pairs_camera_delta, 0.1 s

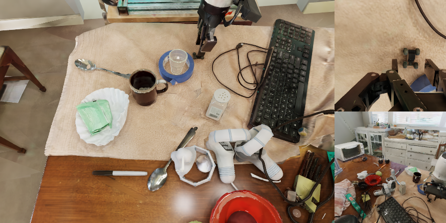R 104 -201 670, -12 47 88, 6 88 -47, 44. Camera 556, 0 -46 -89

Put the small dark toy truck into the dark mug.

position x=-1 y=+10 z=+11 rotation rx=+0.5 ry=+0.7 rz=-0.3 grip=+1
